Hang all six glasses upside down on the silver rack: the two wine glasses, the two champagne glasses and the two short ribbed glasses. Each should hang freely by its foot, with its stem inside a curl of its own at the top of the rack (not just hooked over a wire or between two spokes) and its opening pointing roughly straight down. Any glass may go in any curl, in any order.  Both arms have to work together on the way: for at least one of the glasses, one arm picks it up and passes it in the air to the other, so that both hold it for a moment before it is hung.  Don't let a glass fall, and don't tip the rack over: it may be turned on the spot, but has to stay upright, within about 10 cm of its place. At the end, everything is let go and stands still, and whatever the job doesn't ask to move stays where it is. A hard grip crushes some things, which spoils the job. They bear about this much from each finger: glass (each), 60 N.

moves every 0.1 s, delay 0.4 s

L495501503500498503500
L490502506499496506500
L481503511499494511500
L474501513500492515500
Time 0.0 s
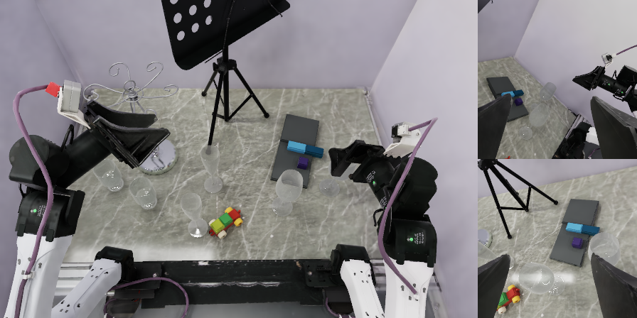C559 R572658350487520597595529507090 L469621342575478562545449427090

L468499513502491519500
L466502511502492521500
L464505510502492523500
L462507510501493523500
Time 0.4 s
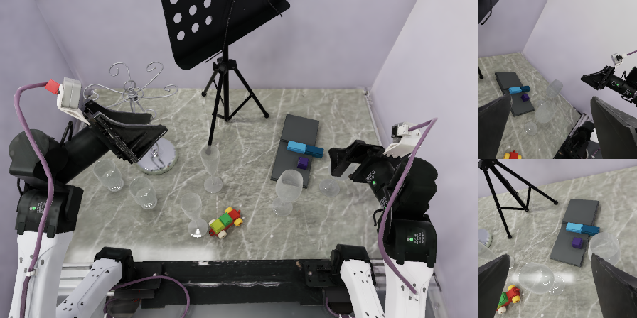C559 R572658350487520597595529507090 L466623346573484567552449432090

L474506505501497519500
L473507504501497518500
L472507504501497519500
L474503502502497517500
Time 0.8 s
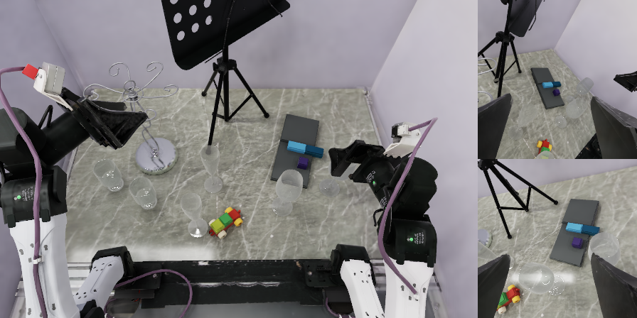C559 R572658350487520597595529507090 L453624353564497577569458441090

L469502504502496518500
L468505504501497518500
L469503503501497518500
L472502501502498517500
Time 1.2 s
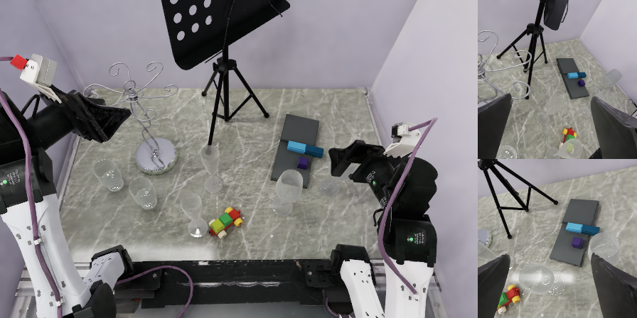C559 R572658350487520597595529507090 L442627358557508582579469448090

L478503499502499515500
L482500496502500514500
L485496496503501512500
L491494497503501510500
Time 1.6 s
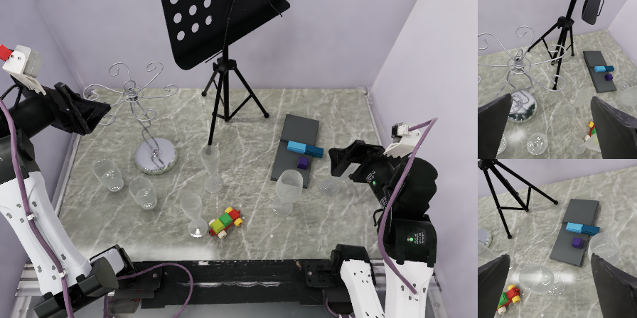C559 R572658350487520597595529507090 L430629363549518585587479455090

L493496497503502508500
L496495496503502507500
L495493496503501507500
L495493497503501507500
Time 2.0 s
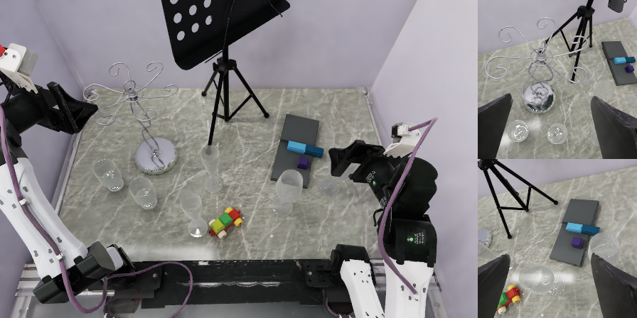C559 R572658350487520597595529507090 L422631364543524587590488458090

L495493497503501506500
L493494498503500506500
L495493497503500505500
L499492497503501504500
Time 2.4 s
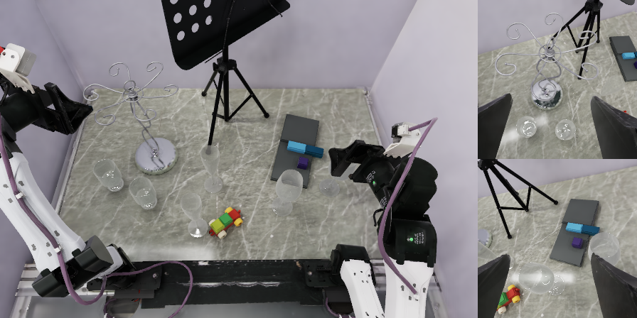C559 R572658350487520597595529507090 L419632365542527587591492459090

L502491496503501504500
L502491496503501504500
L503492496503501503500
L502492496503501503500
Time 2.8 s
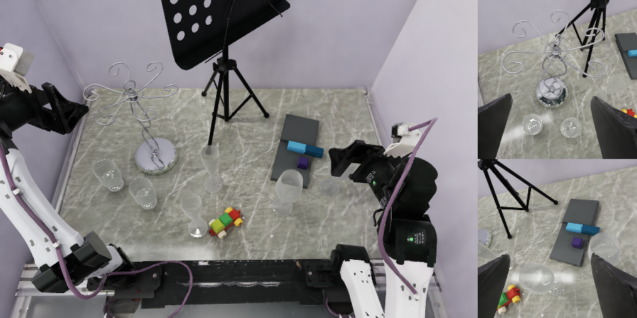C559 R572658350487520597595529507090 L417633365540528587591494460090

L502493497503501502500
L502494497502501502500
L502497498
L502498498
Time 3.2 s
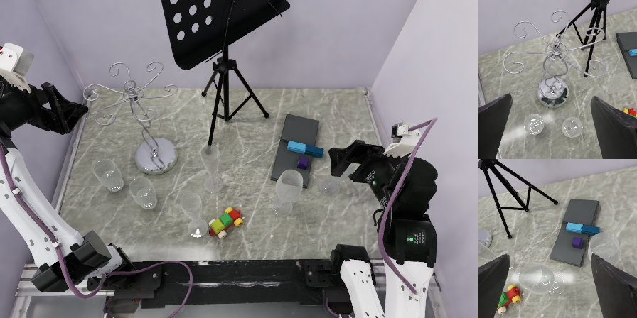C559 R572658350487520597595529507090 L417632365540528587591495459090

L502500499
hold
hold
hold
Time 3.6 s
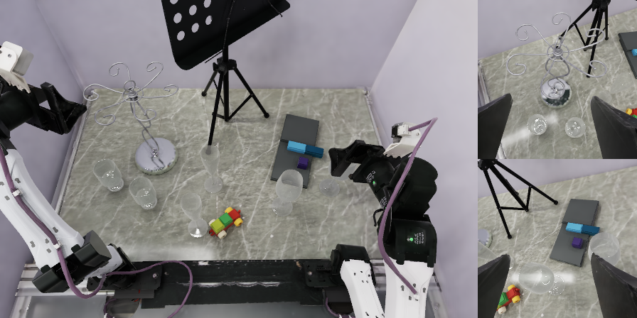C559 R572658350487520597595529507090 L417630364540527588591498459090

hold
hold
L497511500497498500500
L495522499495496500500
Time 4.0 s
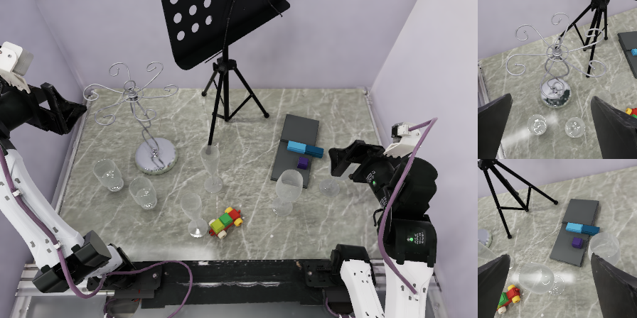C559 R572658350487520597595529507090 L417630364540527587591498459090

L491537498491494500500
L486546498489491501500
L484541499490491503500
L481543500489490505500
L479544500489490506500
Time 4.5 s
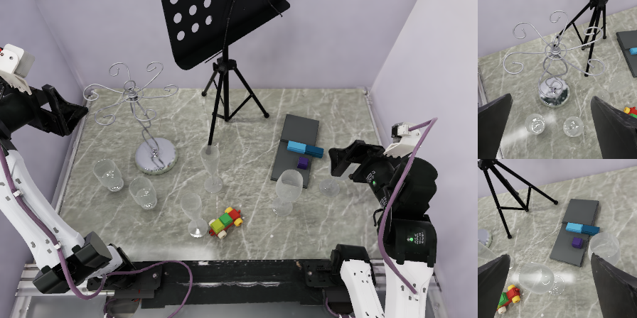C559 R572658350487520597595529507090 L417633364541529587591496459090

L478548500488489506500
L479550500488489506500
L478549500489489507500
L478548500489490507500
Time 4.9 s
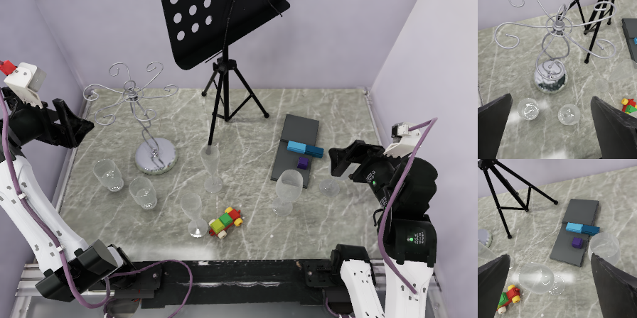C559 R572658350487520597595529507090 L416644362537537585593490464090

L478547501489490508500
L479548501489490508500
L480549501488490508500
L482548502488490508500
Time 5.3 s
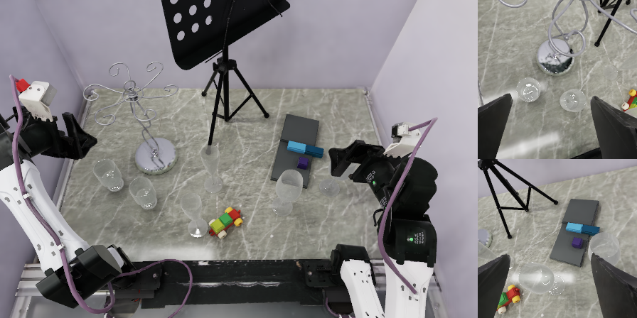C559 R572658350487520597595529507090 L411661361529550582596486475090

L482547503488489507500
L482548504488489507500
L484549506487488507500
L486549508487488507500
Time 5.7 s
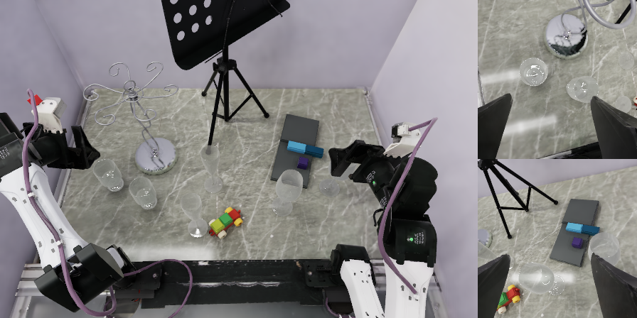C559 R572658350487520597595529507090 L408676359522562576598486483090

L487549510486487507500
L488547512487487506500
L490541513488487506500
L491534512491488506500
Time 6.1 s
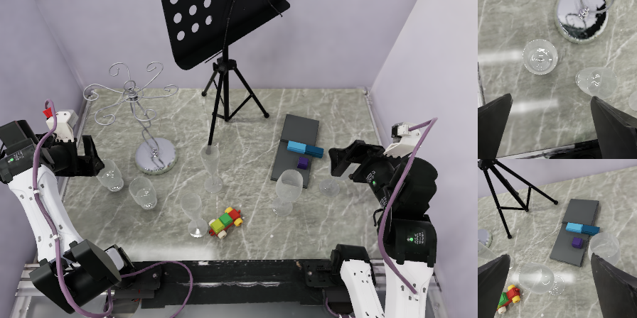C559 R572658350487520597595529507090 L406690359514572568599489491090

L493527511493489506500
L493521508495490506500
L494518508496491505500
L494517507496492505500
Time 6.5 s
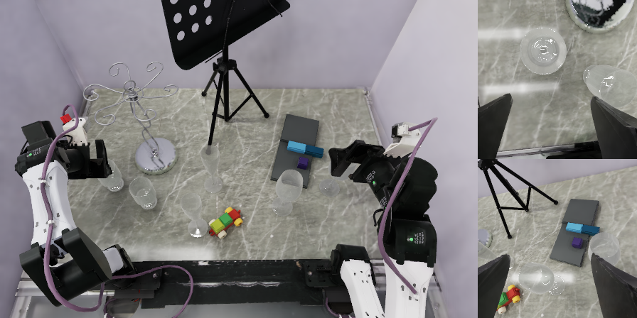C559 R572658350487520597595529507090 L406703361508581558600491498090

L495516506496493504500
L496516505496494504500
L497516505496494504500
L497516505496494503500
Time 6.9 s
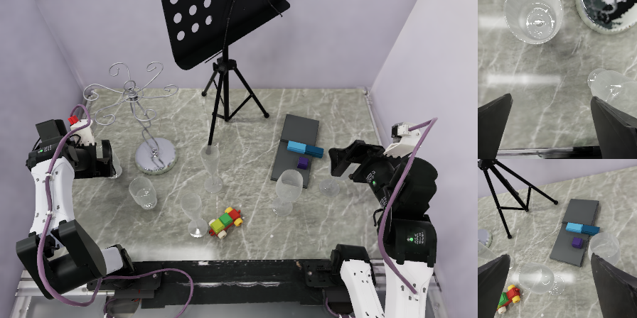C559 R572658350487520597595529507090 L405709363503585553600495504090

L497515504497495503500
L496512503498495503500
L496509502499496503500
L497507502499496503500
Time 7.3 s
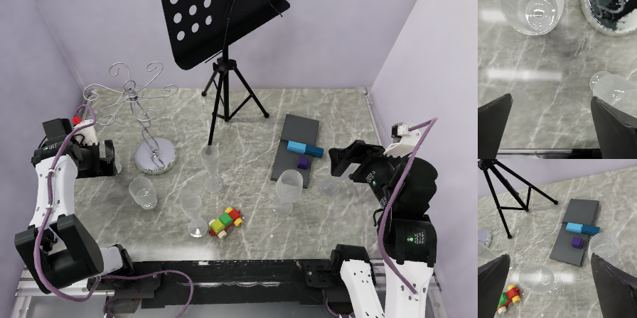C559 R572658350487520597595529507090 L406711364500586550600496506090

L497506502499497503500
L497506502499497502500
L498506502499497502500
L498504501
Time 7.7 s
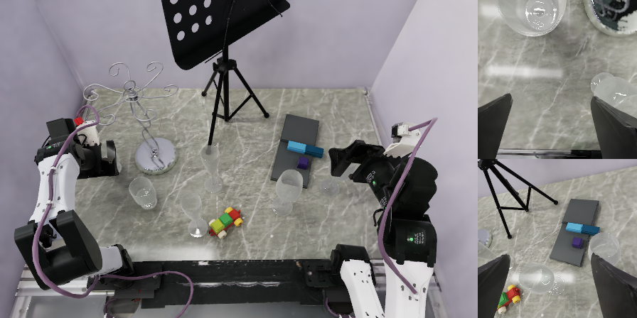C559 R572658350487520597595529507090 L405713364499587549600497508090

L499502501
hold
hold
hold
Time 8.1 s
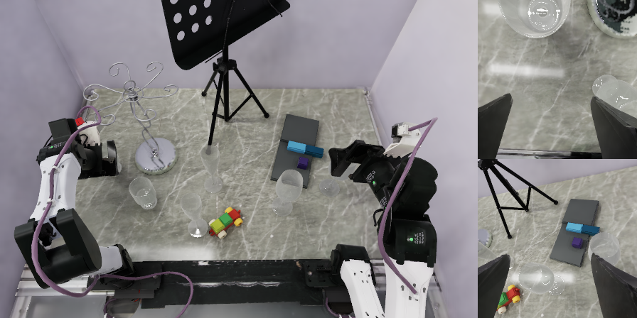C559 R572658350487520597595529507090 L405715364496588548599499510090

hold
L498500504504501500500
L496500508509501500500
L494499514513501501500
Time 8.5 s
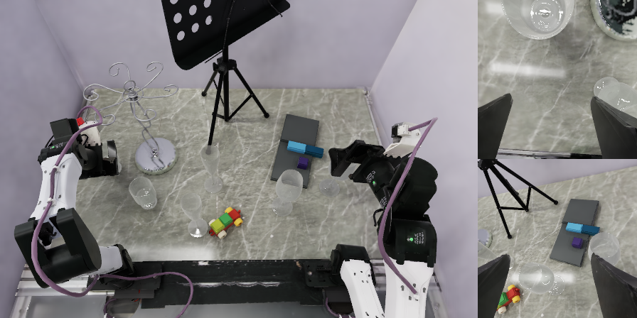C559 R572658350487520597595529507090 L405715365495588548599500511090

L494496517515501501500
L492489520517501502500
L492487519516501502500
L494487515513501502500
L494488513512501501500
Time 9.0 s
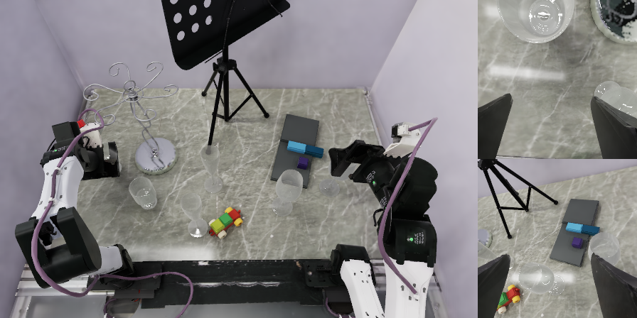C559 R572658350487520597595529507090 L405717365495587550599499511090

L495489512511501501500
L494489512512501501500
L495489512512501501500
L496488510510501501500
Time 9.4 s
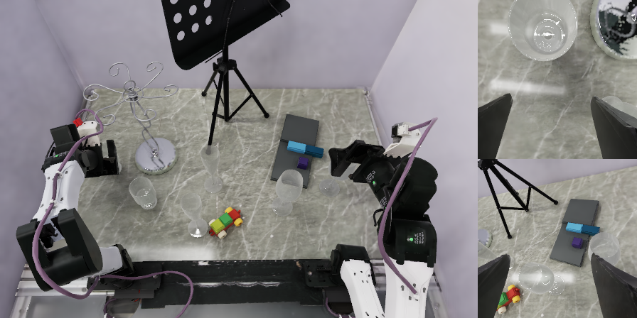C559 R572658350487520597595529507090 L403717370494580559599500511090

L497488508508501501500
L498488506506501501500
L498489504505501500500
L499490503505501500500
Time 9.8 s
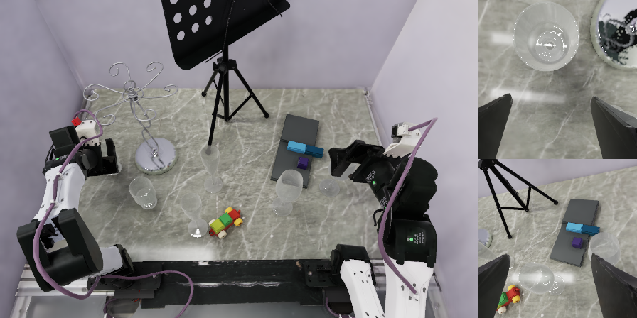C559 R572658350487520597595529507090 L402717372493576564599499511090

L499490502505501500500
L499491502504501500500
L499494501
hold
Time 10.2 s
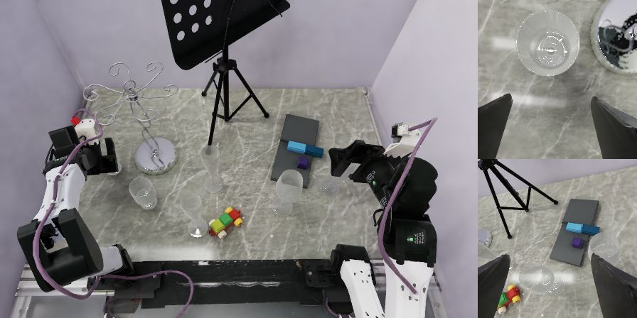C559 R572658350487520597595529507090 L402717373493575566599500511090

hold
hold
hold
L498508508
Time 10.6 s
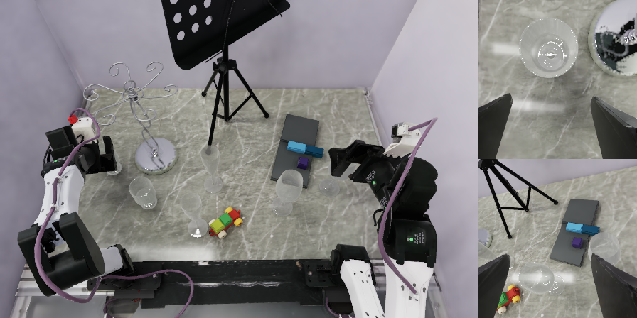C559 R572658350487520597595529507090 L401714374493572569599499511090

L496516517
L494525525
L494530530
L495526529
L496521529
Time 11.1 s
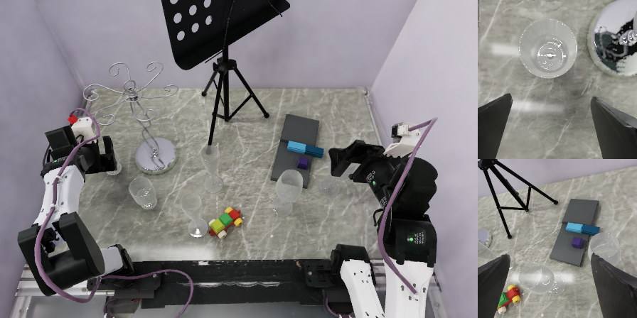C559 R572658350487520597595529507090 L401715375494572569599499510090

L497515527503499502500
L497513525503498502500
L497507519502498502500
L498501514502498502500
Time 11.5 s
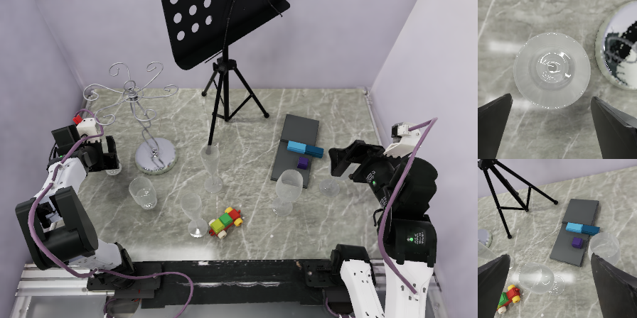C559 R572658350487520597595529507090 L399724381495574567599498510090

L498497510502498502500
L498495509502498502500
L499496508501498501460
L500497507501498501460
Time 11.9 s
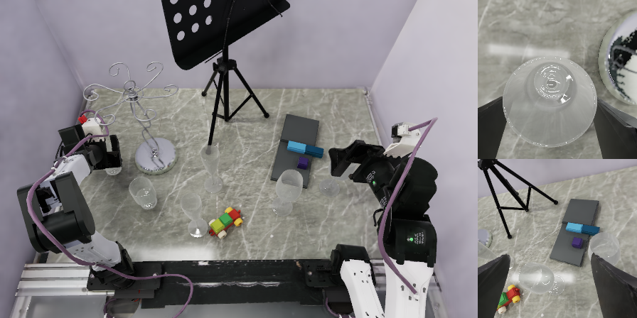C559 R572658350487520597595529507090 L399729385495574568600498509090

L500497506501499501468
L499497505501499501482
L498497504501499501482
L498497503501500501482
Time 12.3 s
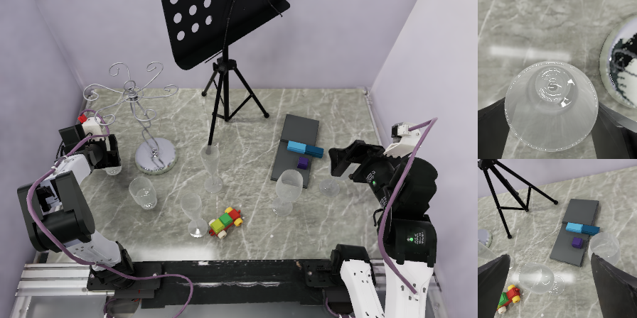C559 R572658350487520597595529507090 L399729386494573568599499510074

L499497502
L499497502
L499497501
L499497502
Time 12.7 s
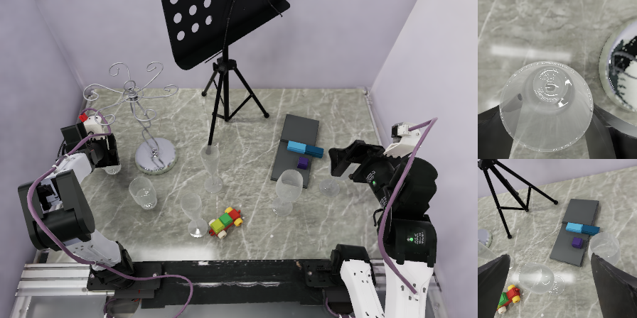C559 R572658350487520597595529507090 L399729387493573568599499511068

L499497502
L499497501
L500496501
L500495500
L500490500
L500485500
L500479499
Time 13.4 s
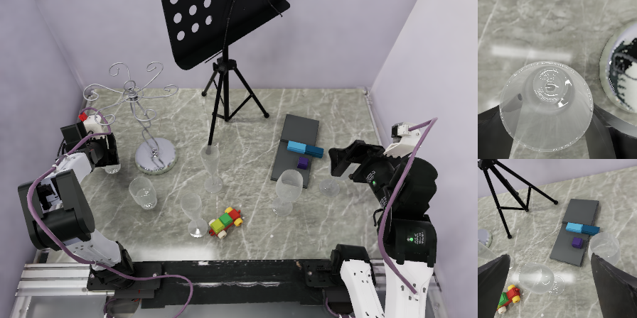C559 R572658350487520597595529507090 L399729388493573568599499511068

L501475497
L502479494
L503485493
L503493492
L503498492
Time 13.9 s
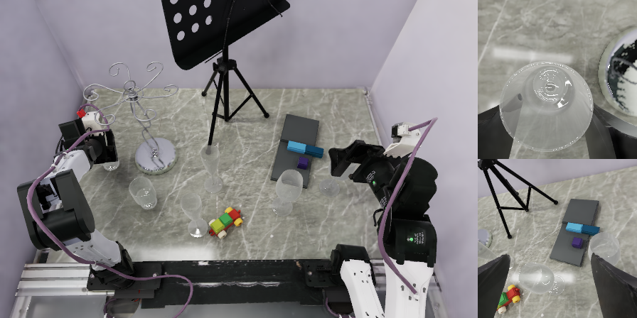C559 R572658350487520597595529507090 L398726389492572569599500511068

L503498493
L503497494
L502496495
L502496497
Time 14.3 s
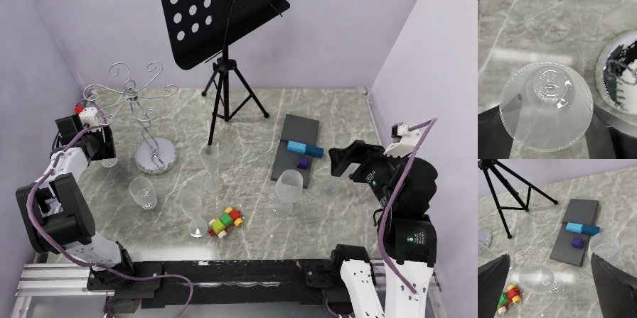C559 R572658350487520597595529507090 L398722390492571570599500511068

L501498498
hold
L501502499
L500502500
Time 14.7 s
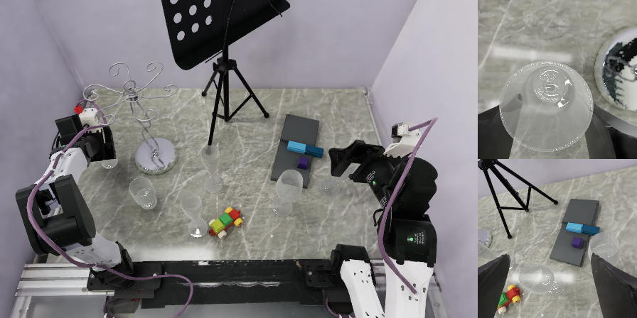C559 R572658350487520597595529507090 L398721388493572569599499511068

hold
hold
hold
hold
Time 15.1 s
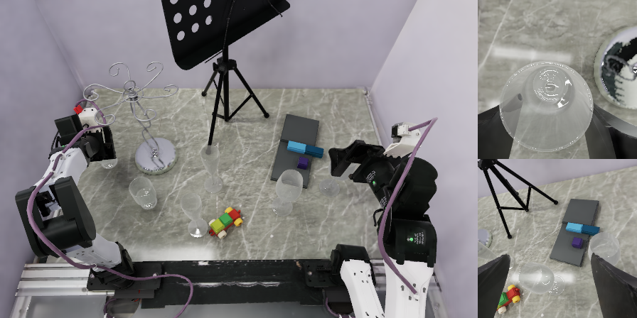C559 R572658350487520597595529507090 L399721388493572569599500511068

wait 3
L502501491498499500490
L503501481495497500490
L507498467494497501490
L510497454493496501490
L511499452492496502490
L513501451492496502490
L514503450491496501490
L517506446490496501490
L512507458491496500490
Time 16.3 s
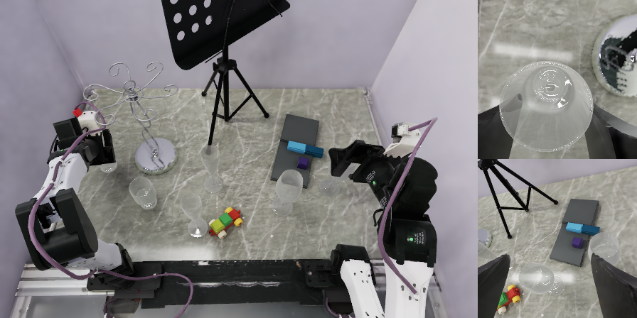C559 R572658350487520597595529507090 L400718381491573568599501512068

L513507459491496500490
L515509458490496500490
L520510450490496500490
L524508446491496500490
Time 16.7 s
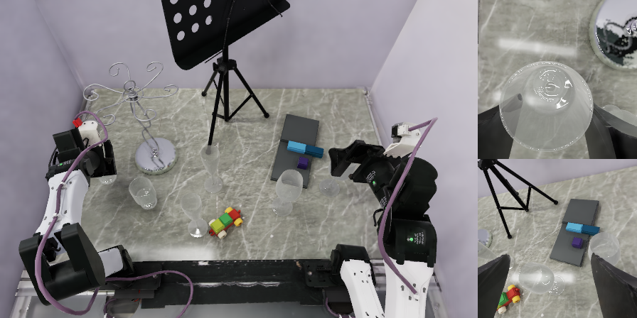C559 R572658350487520597595529507090 L404714369488574567599504513068

L524508446491496500490
L524511447490495499490
L527516449489495498490
L528519450489495498490
